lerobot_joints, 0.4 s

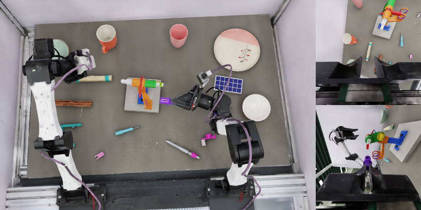R joints 8 108 37 76 -59 89, 342 -89 171, 38 92 5, 9 2 -100, 9. L joints 3 125 152 -96 40 78, 445 245 285, 30 -62 -72, -95 -20 -22, 40. Camera -14 -11 1441, 26 -1 -97, -5 -100 0
{"right_j1.pos": 8.4, "right_j2.pos": 107.9, "right_j3.pos": 36.9, "right_j4.pos": 76.5, "right_j5.pos": -58.9, "right_j6.pos": 89.3, "right_grip.pos": 10, "left_j1.pos": 2.7, "left_j2.pos": 124.6, "left_j3.pos": 152.2, "left_j4.pos": -95.9, "left_j5.pos": 39.8, "left_j6.pos": 78.1, "left_grip.pos": 46}

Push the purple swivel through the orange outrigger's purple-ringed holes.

{"right_j1.pos": 8.9, "right_j2.pos": 113.0, "right_j3.pos": 33.9, "right_j4.pos": 81.7, "right_j5.pos": -58.2, "right_j6.pos": 89.5, "right_grip.pos": 0, "left_j1.pos": -4.5, "left_j2.pos": 127.0, "left_j3.pos": 144.7, "left_j4.pos": -96.3, "left_j5.pos": 44.3, "left_j6.pos": 84.0, "left_grip.pos": 46}
